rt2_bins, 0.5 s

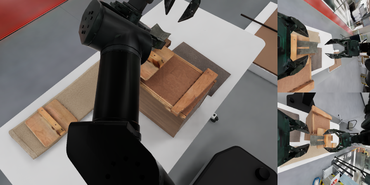R 555 -126 292, 3 67 -74, 100 1 5, 49. L 570 -30 273, 12 -71 -69, -99 -4 -14, 84. Camera 234 389 780, 36 -38 -85, -73 -68 0

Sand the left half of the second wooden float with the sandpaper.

0 128 128 128 128 128 128 154 129 128 116 129 126 128 31
